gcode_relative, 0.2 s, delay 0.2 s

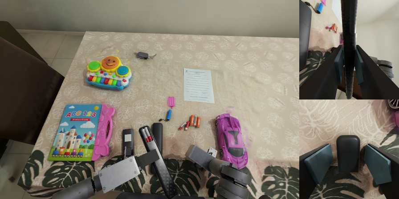R 424 -142 15, 17 -11 -98, -54 -84 0, 53. L 420 60 172, 44 -86 -26, 2 -28 96, 16. Camera 374 65 608, 48 1 -88, 2 -100 0

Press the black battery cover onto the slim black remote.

T1 G91 G1 X-0.2 Y-0.7 Z-0.9 A-0.2 B0.3 C0.0 S0.0
T2 G91 G1 X0.0 Y0.0 Z0.0 A0.0 B0.0 C0.0 S0.0
